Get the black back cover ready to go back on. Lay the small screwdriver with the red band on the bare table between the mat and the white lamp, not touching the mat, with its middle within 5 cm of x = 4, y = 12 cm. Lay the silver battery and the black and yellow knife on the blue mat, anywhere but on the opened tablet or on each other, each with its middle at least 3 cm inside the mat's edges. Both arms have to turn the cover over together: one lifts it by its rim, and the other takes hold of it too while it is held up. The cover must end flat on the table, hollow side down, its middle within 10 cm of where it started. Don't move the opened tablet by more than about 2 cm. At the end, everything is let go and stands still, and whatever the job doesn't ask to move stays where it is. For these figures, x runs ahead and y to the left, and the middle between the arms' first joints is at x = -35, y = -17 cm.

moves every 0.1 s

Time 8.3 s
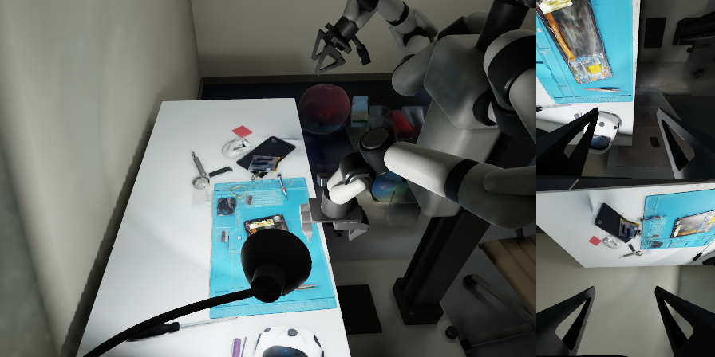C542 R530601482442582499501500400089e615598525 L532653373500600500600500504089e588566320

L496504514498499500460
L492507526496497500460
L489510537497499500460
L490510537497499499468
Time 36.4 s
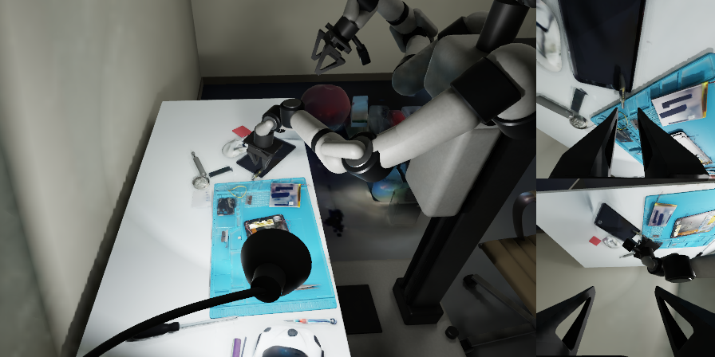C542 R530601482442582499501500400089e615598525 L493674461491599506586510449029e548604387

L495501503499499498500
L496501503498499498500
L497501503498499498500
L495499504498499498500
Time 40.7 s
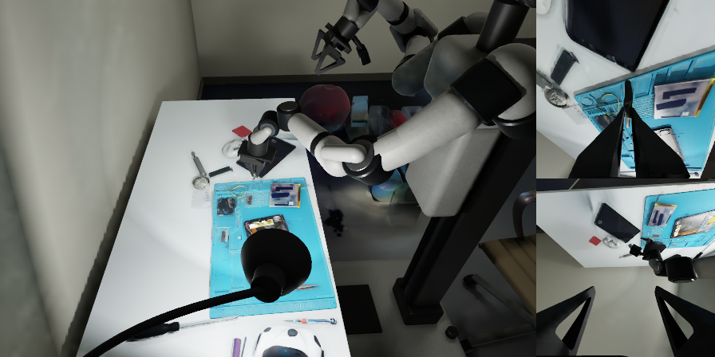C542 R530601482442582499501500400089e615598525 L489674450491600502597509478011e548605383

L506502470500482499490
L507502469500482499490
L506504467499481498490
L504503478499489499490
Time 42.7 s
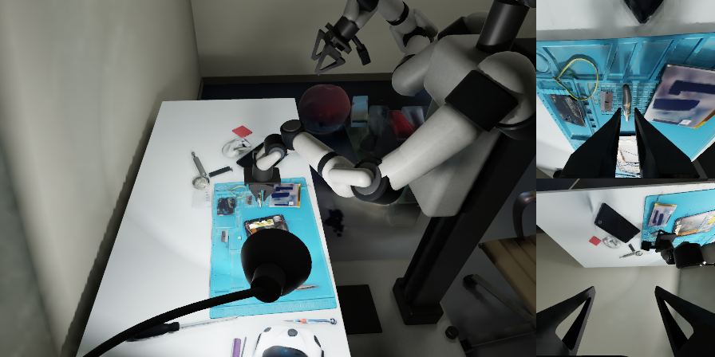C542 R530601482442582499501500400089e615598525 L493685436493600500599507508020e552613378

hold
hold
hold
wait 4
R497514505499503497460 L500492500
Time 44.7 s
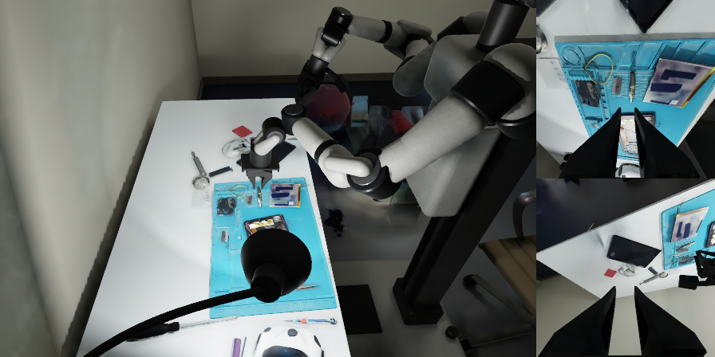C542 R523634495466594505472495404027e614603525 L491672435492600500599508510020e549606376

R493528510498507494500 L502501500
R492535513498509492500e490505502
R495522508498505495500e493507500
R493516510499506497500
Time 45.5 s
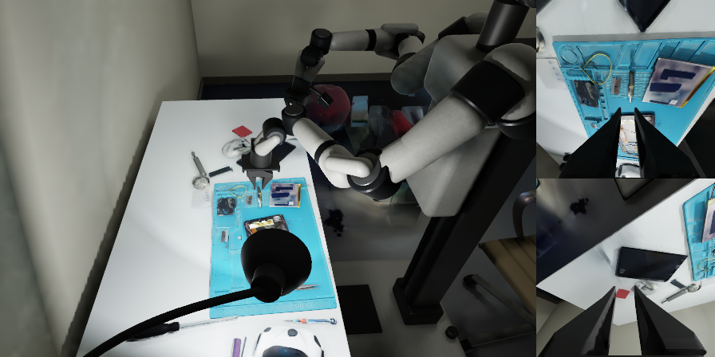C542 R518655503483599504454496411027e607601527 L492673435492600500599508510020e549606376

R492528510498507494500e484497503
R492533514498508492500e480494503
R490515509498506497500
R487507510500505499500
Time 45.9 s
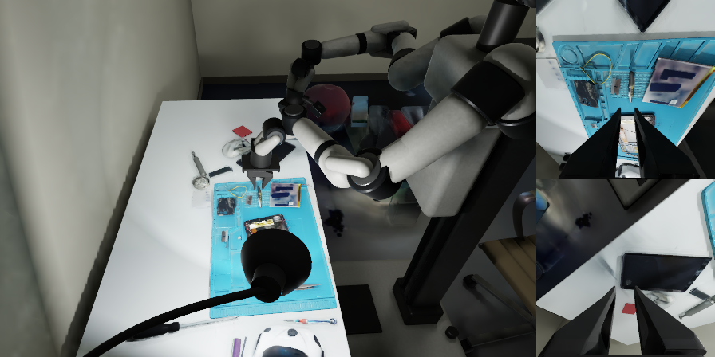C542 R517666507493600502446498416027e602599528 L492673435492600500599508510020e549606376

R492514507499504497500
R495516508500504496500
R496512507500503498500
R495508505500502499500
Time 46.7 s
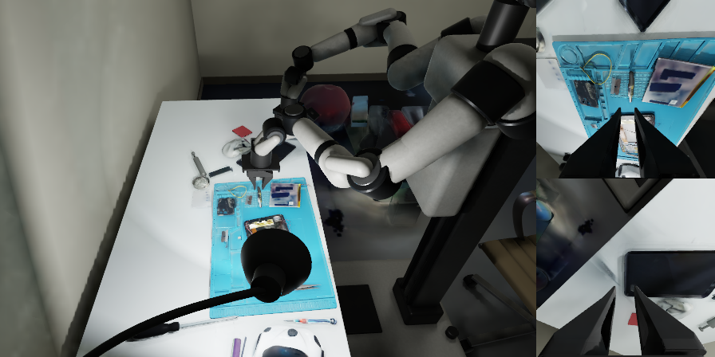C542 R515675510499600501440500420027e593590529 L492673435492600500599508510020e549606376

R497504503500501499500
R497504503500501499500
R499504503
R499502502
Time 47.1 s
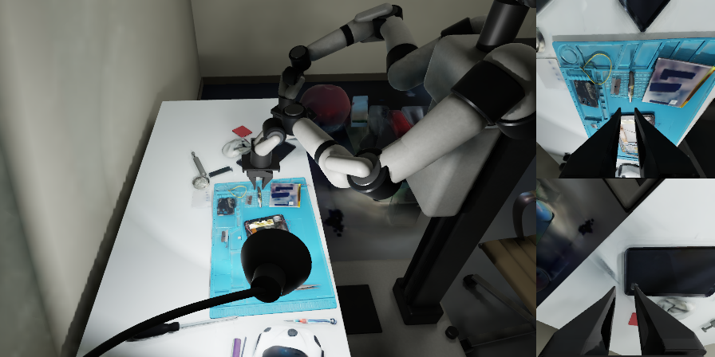C542 R514675511500600501440501420027e589586529 L492673435492600500599508510020e549606376

Re495493500
Re496494500
R498499501
R494495499
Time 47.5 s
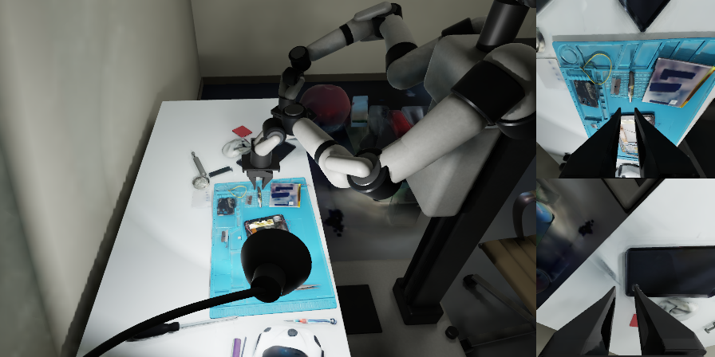C542 R513675511500600501439500421027e589585529 L492673435492600500599508510020e549606376

hold
R502502500
hold
hold
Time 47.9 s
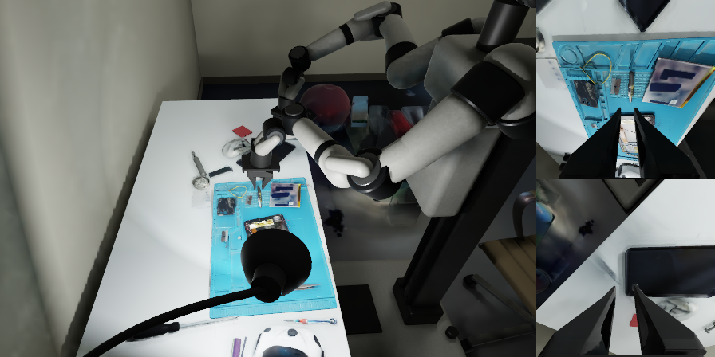C542 R514676511500600500439501421027e588585529 L492673435492600500599508510020e549606376

hold
hold
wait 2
R500509500500501500500
R500517501
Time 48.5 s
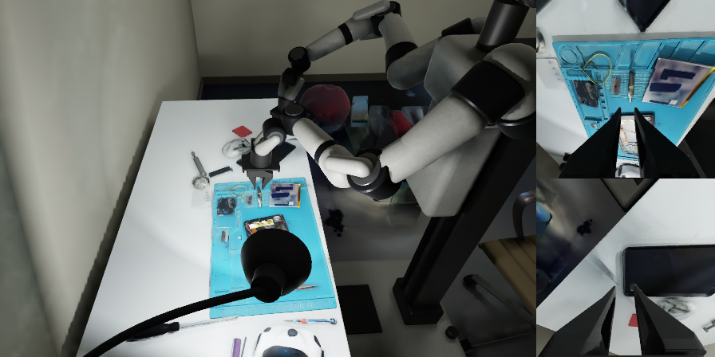C542 R513677511499600500439499421027e587584529 L492673435492600500599508510020e549606376

R503520502
R504518503
R501512502e486493495
R499509503e487491495
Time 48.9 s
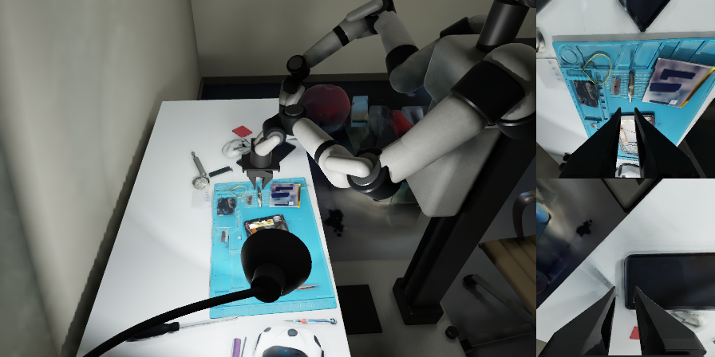C542 R515684511500600500439500421027e582581527 L492673435492600500599508510020e549606376

R501507503
R498504502
R499506501
R500507501e489494495
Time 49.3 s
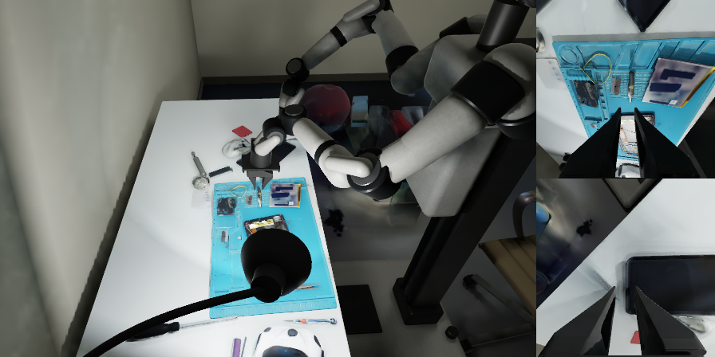C542 R514686511500600500439500421027e579580526 L492673435492600500599508510020e549606376

R499506502e488493494
R500504502
R499501502500501500472
R501502501500501499472
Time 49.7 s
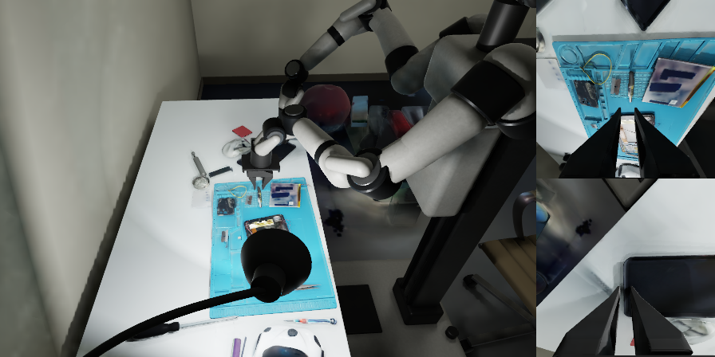C542 R514687511500600500439500421008e576578525 L492673435492600500599508510020e549606376

R500501501500501500485
R501501502
hold
hold
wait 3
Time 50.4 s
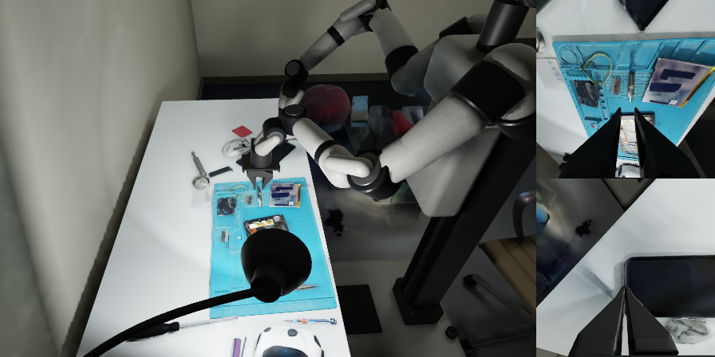C542 R514687511500600500438500421002e576578525 L492673435492600500599508510020e549606376

hold
R499485499499501500498 L499496503505498501516
R498471498498501501498 L497491507509495501516
R494459495497500502498 L496490506511493501510
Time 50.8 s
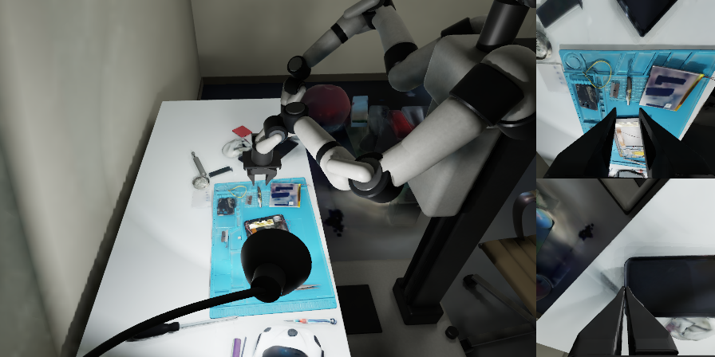C542 R516683512502600499436500423002e580577526 L492670438492599507599507513035e550609374

R489467494498499503498 L496494501507495501500
R484477489493502507498 L497493505510494501500
R484484482487505510498 L495489509515492501500
R484490477484507511498 L493484510517490501500
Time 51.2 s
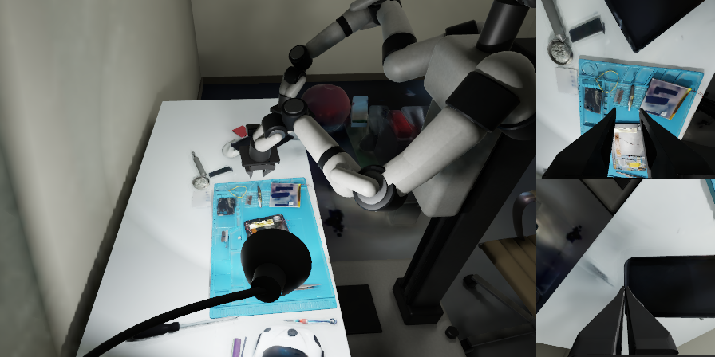C542 R512675509494599490433489427002e584575528 L490666441489597521598506521035e552613372

R479490477484507512498 L496487510517490501500
R477489478484508513498 L496486511517490501500
R482494479484508511498 L495486511518490501500
R482495480484508511498 L495486512518490501500
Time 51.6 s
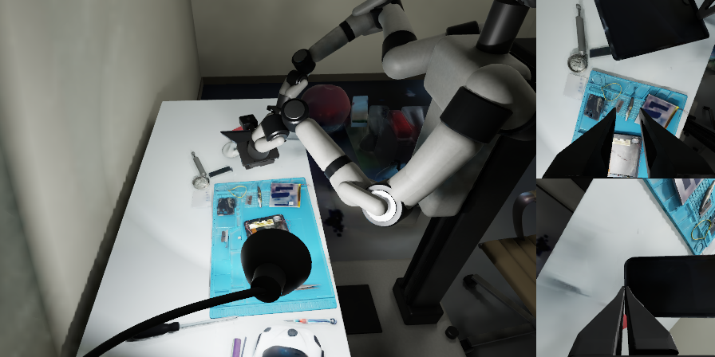C542 R504673499475592468430461441002e587580529 L488659445483588544593500537035e559624373

R481493479483508512498 L496484515518490501500
R481494481484509511498 L496483516518491501500
R483496481484509510498 L495482515519491501500
R483495480483509511498 L494483514519490501500
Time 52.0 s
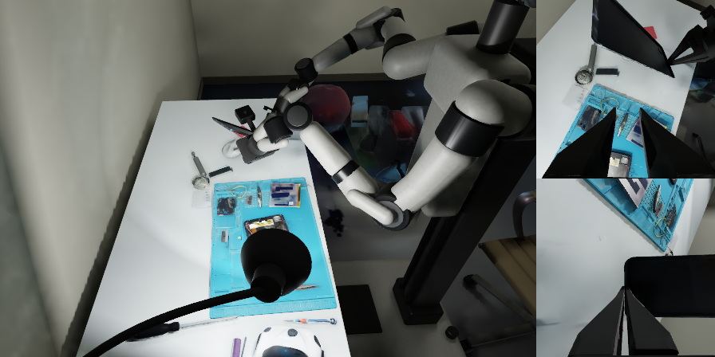C542 R497671491458578453431439461002e592591529 L486652451475574562587490547035e566633380

R482495481483509512498 L495483515518490501500
R481494482484509512498 L495482515518491501500
R482495481484509511498 L494480514519490502500
R482491482485508511498 L493482512517490502500
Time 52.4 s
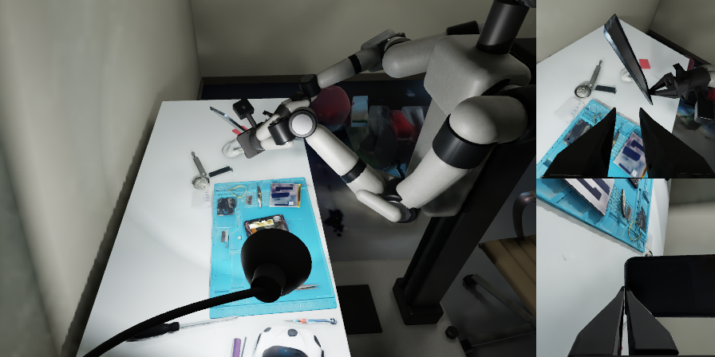C542 R492670483442559444437424484002e597606526 L484644457465557574581479554035e574639390

R483491486487507510498 L495486511515492501500
R487494490490505508498 L494488507512494500500
R491495494495503505498 L495493502507496500500
R492494495496502504498 L496494502505496501500
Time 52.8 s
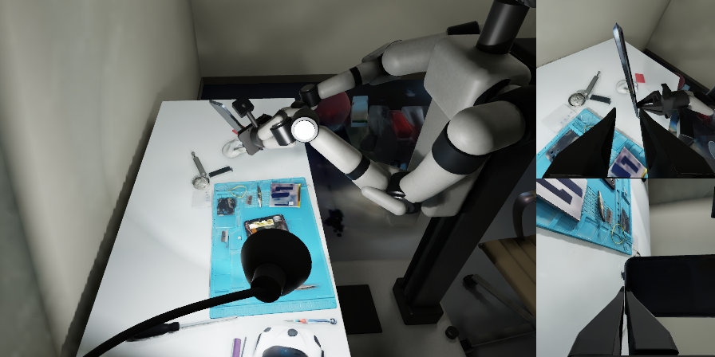C542 R488669479434548442443418498002e599614522 L483640460460546579578472556035e579640398

R492494494495502505498 L496494502505496501500
R493495494495502504498 L497494503506496501500
R495497496496502503498 L496494502505496501500
R495495496496502504498 L497495501505497500500
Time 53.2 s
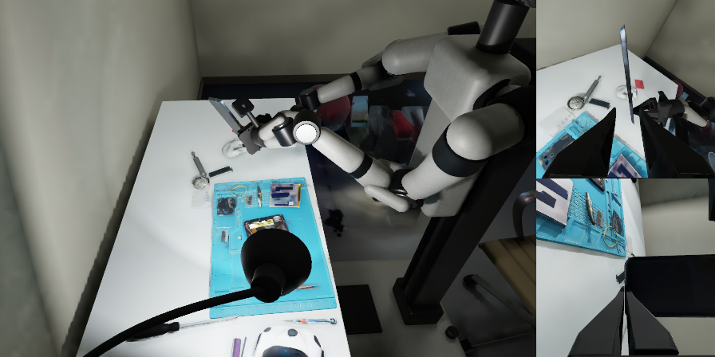C542 R486669477430541442447416504002e599618520 L482639461456541580575468557035e581641401

R495496496496502504498 L497495502504497500500
R496497496496501503498 L497495502504497501500
R495496497497501503498 L497495501504497501500
R496495498 L498497500502498501500
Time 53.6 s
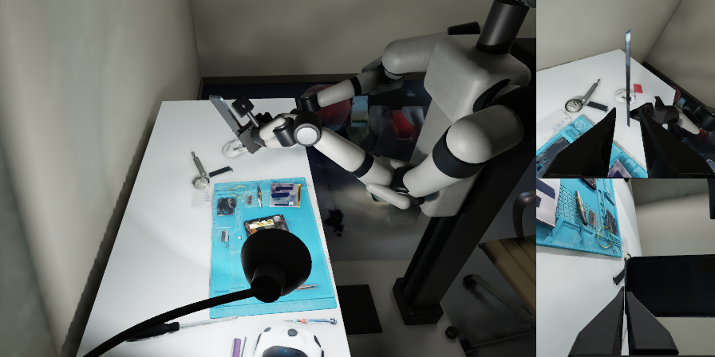C542 R484669477427537442449414510002e599620518 L482637461454537581574465558035e583641404

R498496498 L497498499
R499497499 L497499499
R499497500 L498499499
R499496500 L498500499
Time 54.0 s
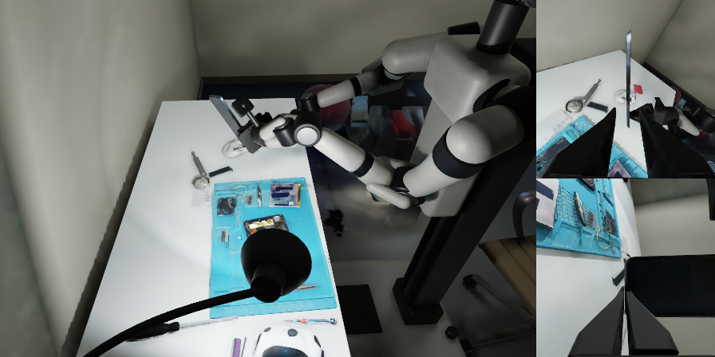C542 R484668476427536442450414510002e599621518 L481637461453536581574466558035e583641404

R499496500 L498500499
R500497499
R500498499
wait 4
L494504510
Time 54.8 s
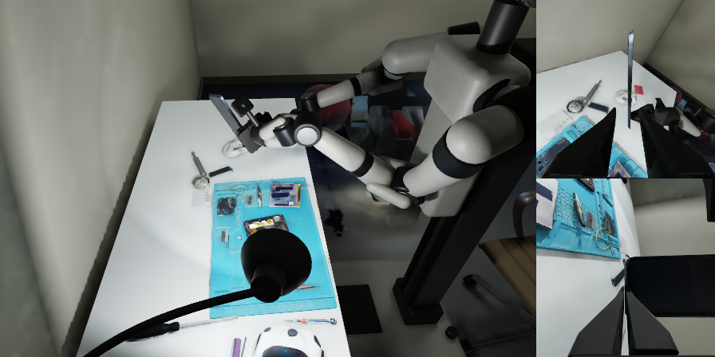C542 R484668476427536442450414510002e598621518 L481637462452536580573466559035e583641404

L490508518
L490510521
L495505512
L496503510
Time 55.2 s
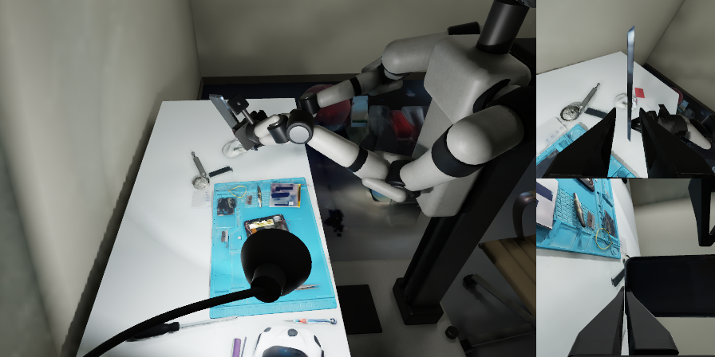C542 R484668476427536442450414510002e598621518 L477639468452536580573466559035e581639408

L495504511
L496505512
L496503510e493498496
L497502508e492498494
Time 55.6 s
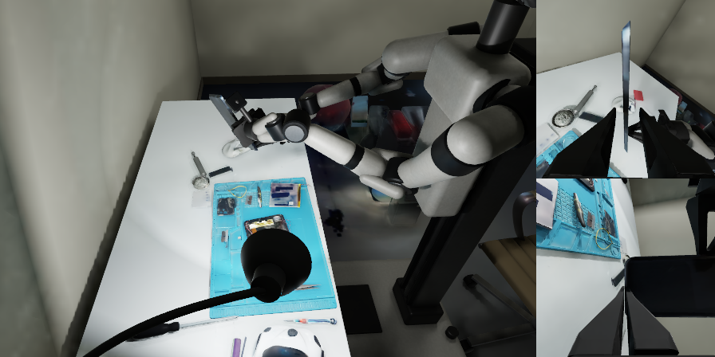C542 R484668476427536442450414510002e598621518 L476639473452534581574465558035e580637409

L497503505
L497506502
L498507503
L498504504
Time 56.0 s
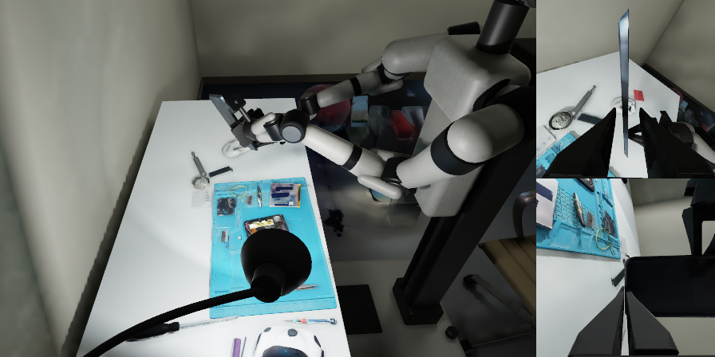C542 R484668476427536442450414510002e598621518 L475642474453535581574466558035e578637408

L497502504
L498501502500500499465
L499501500500500499465e496500495
L499501500500500500479e496500494
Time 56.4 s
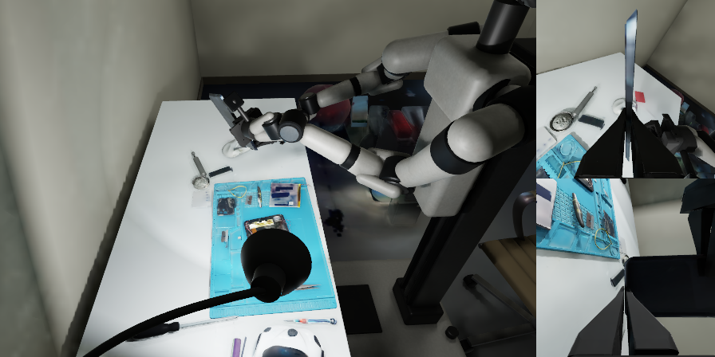C542 R484667476427535442451414510002e598621518 L474641474451535580573466559006e577636408

L501499502500502500495
L502502501500501499495
L502501502500501500495
L502501501
hold
L501502500
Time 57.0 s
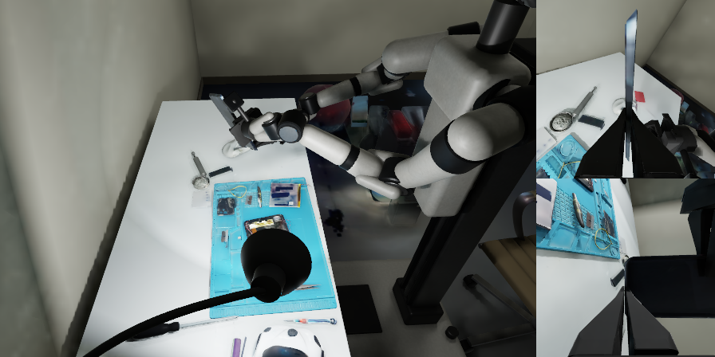C542 R484668476427535442451414510002e598621518 L474641474452535580573466559006e577636407

hold
hold
R500500500500500500520
R500500500500500500520
R500500500500500500516
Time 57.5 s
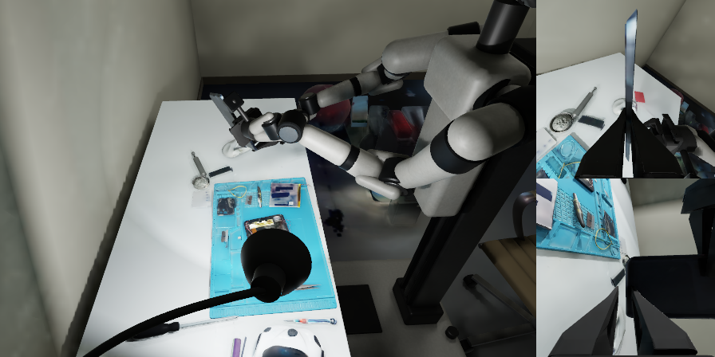C542 R484668476427535442451414510019e599621518 L474641474452535580573466559006e577636407

hold
hold
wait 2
R503497515504499498500
R507494529508499495500
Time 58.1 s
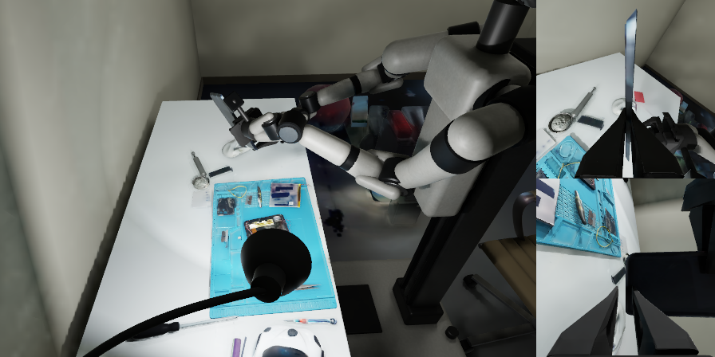C542 R485667480427538443449414507020e599619519 L474641475452535581574466558006e577636407

R509492538510498494500
R508497521507498495500
R510501521507498494500 L503500501496501503496
R513500527507498493500 L506501503493502507496
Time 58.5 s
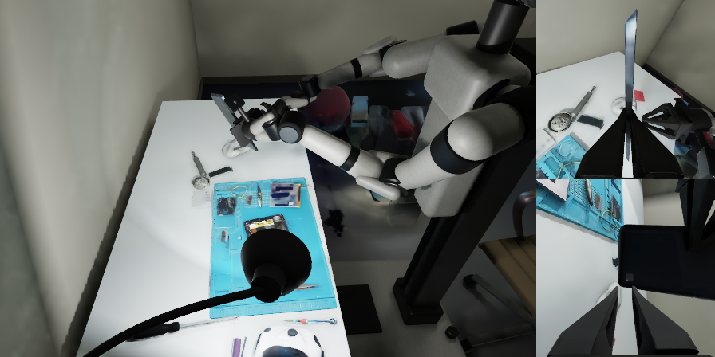C542 R487664491431548446444417498020e599609525 L475642475453536581575468558006e577637406

R511495536510497493500e505478510 L508501504491502510496e500505484
R508498524507498495500e504490505 L503499500493501508496e499503487
R510501522506498495500 L503496500494501508496
R515505527508498492500 L505495502493502509496
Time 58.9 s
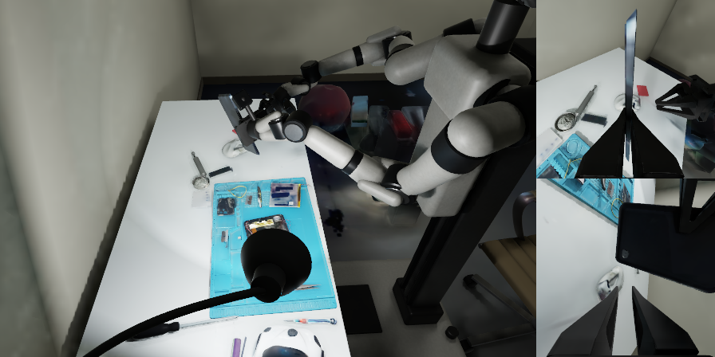C542 R490661502436558450439422487020e601603527 L478644477452540578579481558006e578638402

R512498537510499493500 L507496504491503511496
R508499523506499495500 L502498499494501508496
R510501522505498495500 L503497500494501508496
R513501528507498493500 L504497501492501510496
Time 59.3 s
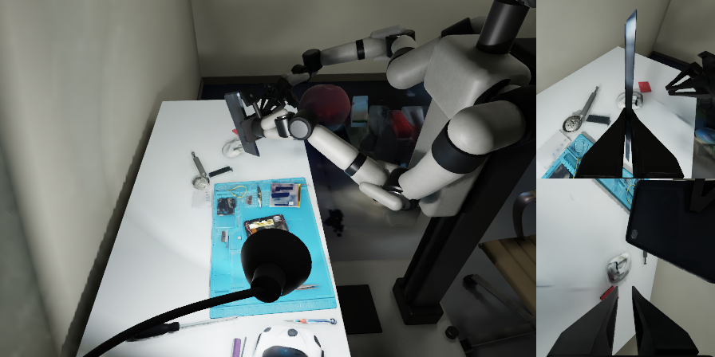C542 R493660513442568455434428477020e603602528 L481645478450543576582495557006e578639399

R510494538510499494500 L506496504491502511496
R506496523506499496500 L502496501494501508496
R507497522506498496500 L502496500494501508496
R510496529508498494500 L504496501493501510496
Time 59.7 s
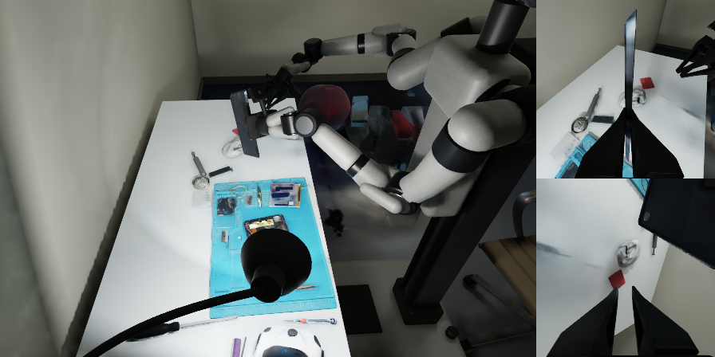C542 R496657525447576462430435469020e603601528 L483645479448545573584509554006e578639396

R509493538510499494500 L507496504492502511496
R506495524506499496500 L503496501494501508496
R506496522506498495500 L503496501494501508496
R508493529508498495500 L504496501493501510496
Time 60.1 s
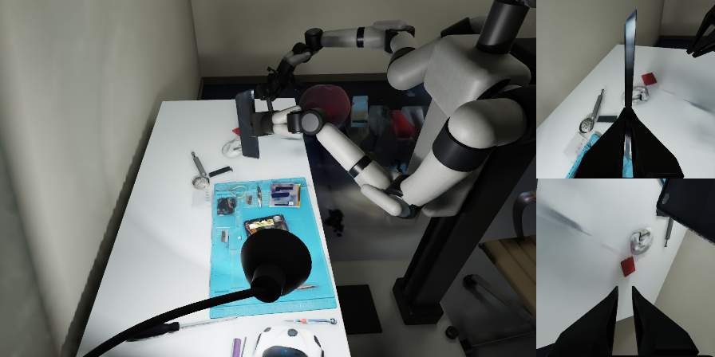C542 R499656536453583469426444462020e601599528 L486646480445546570583523551006e577639393

R507490538510498494500e488489502 L507497504491503511496
R505494524507498496500 L503497501494501508496
R500494509 L504499502492502510496
R499496500 L509503504489503514496
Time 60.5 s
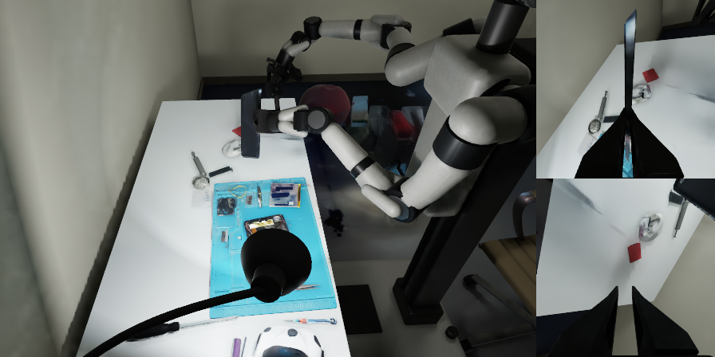C542 R499652545456587476425450456020e597596529 L489646482441546567581539544006e576639390

R502502499 L512505507486504516496
R502502499 L511509505485504516496
R502502499 L510509504486504516496
R501501499 L510509504486504516496
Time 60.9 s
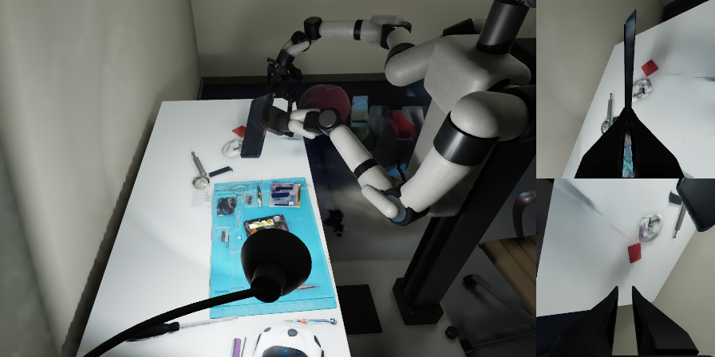C542 R500652545456587475425450456020e597596529 L494649484436546562574559532006e575637386

L510512505486504516496
L510513506486503516496
L510514505486503516496
L511513506487504515496e491491500
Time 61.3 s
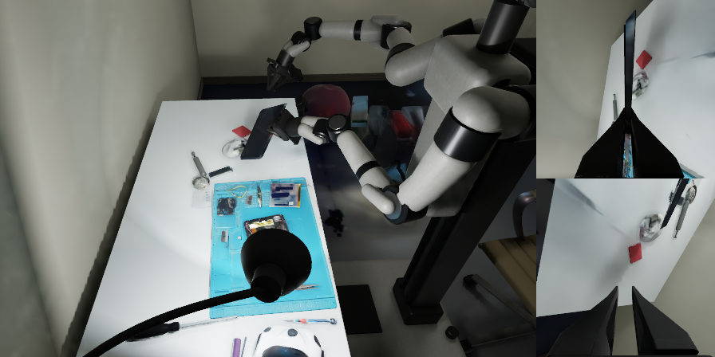C542 R500653545457587475425450456020e598596529 L500657487430544556559580511005e573635385

L510512505487504516496e490491501
L509512505486504516496
L510512507486504516496
L510509509487504516496
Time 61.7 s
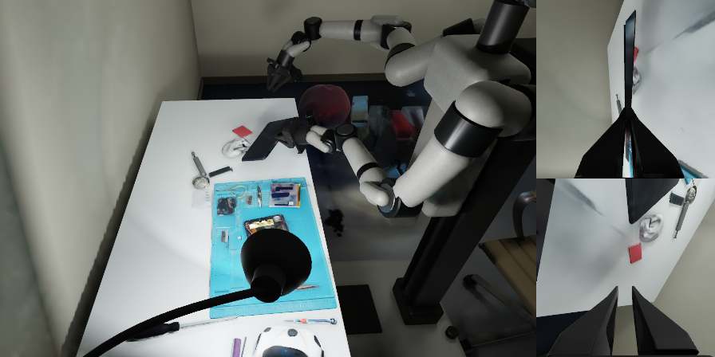C542 R500653545457587475425450456020e598596529 L505665489425541552542590490005e570633386

L507515508491503513496
L504520506495502509496
L503521505497501506496
L504514506498501504496
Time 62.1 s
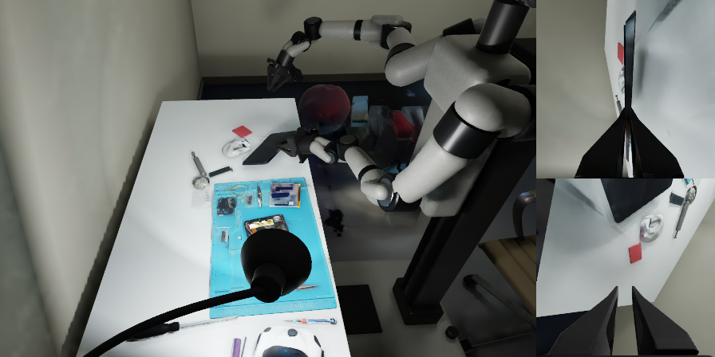C542 R500653545457587475425450456020e598596529 L507675489422538549532593480005e571633390

L502508507
L500505506
L500503504
L499501502501500500526
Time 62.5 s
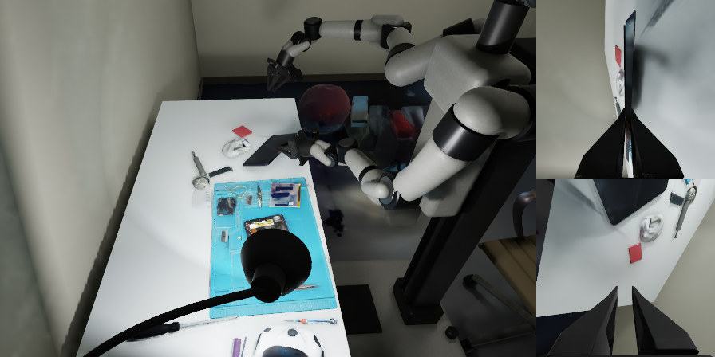C542 R500653545457587475425450456020e598596529 L507677491421536550530593481008e572634392

L499500501501500500526
L500499501501500500521
L500498502
L500497502
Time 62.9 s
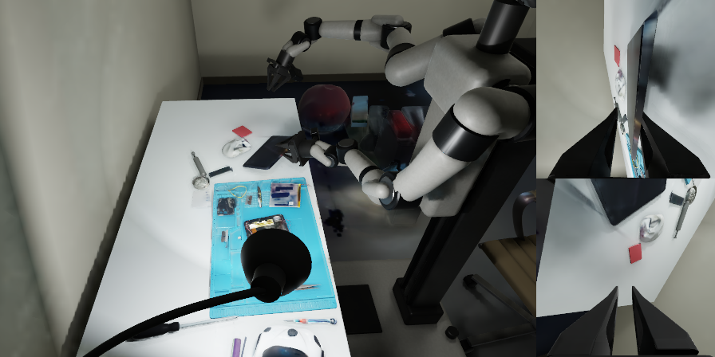C542 R500653545457587475425450456020e598596529 L507678491422536550531593481030e573634392

L499498502
L499497502
L500502501497501496500
L501506500494501492500
L500507499494500491500
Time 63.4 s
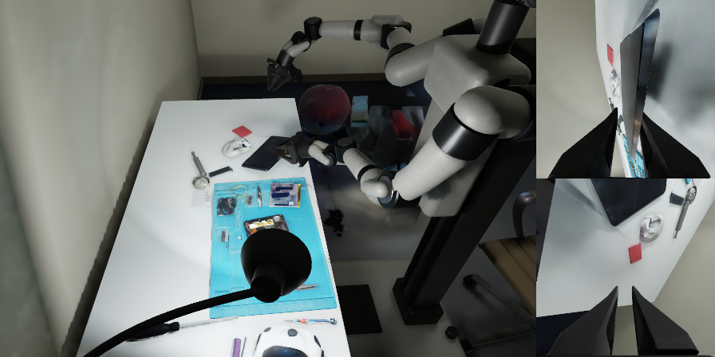C542 R500653545457587475425450456020e598596529 L507681490424544548537590476030e572633392

L501502501497500495500
L502502501497500495500
L502504501496500494500
L501503501496500494500
